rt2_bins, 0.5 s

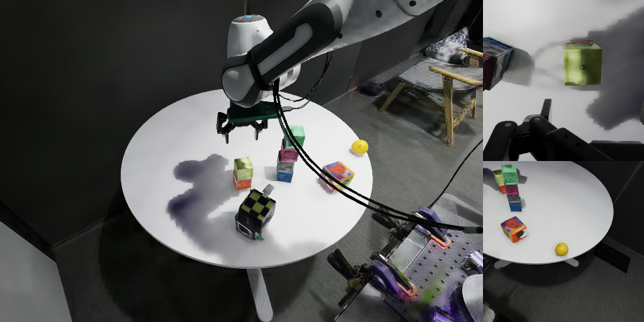R 681 116 190, 3 0 -100, 45 89 2, 88. Camera 228 486 687, 55 -45 -71, -62 -78 1

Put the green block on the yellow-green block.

0 102 73 154 128 128 105 1
